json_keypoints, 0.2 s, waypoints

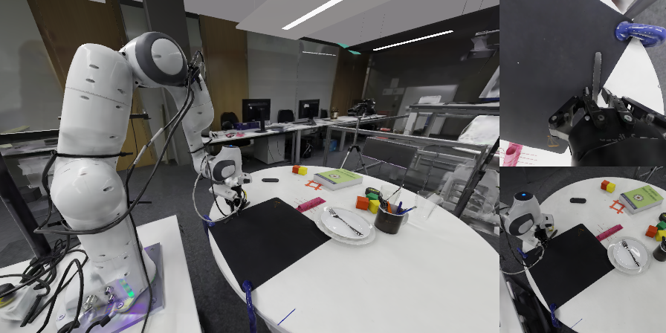R 427 170 15, 0 0 -100, -44 90 0, 34. Camera 171 -494 538, 43 82 -37, 88 -47 -3
{"arm": {"points": [427.8, 169.3, 135.2, 439.4, 145.3, 15.1, 415.3, 193.9, 15.3]}}

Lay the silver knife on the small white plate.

{"arm": {"points": [430.5, 171.9, 133.2, 442.7, 148.1, 13.2, 418.5, 195.9, 13.2]}}
